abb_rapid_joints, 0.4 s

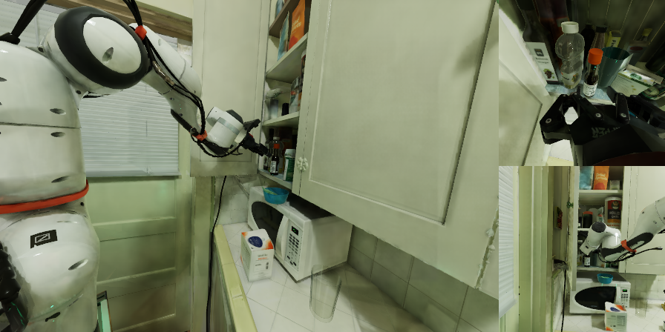R joints 6 -3 6 -113 -66 152 -101, 706 104 471, 83 -27 -48, -30 -95 0, 66. Camera 54 -409 515, 71 69 -13, 70 -71 7
MoveAbsJ [6.4,-3.2,5.6,-112.9,-66.5,151.7,-101.5], vmax, fine, tool0;
g_MoveTo 66.3;

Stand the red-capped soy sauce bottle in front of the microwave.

MoveAbsJ [4.5,2.9,5.1,-109.7,-80.6,155.0,-88.8], vmax, fine, tool0;
g_MoveTo 65.9;
